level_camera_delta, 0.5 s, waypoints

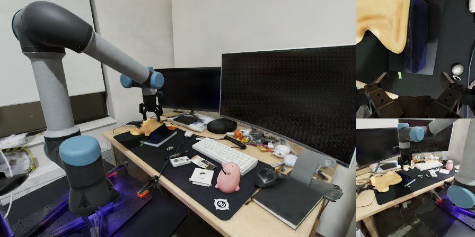R -170 337 959, 0 100 -1, 91 -1 -42, 85. Camera 487, -1 33 94, 100 4 0

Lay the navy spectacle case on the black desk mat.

R500613497501502500500
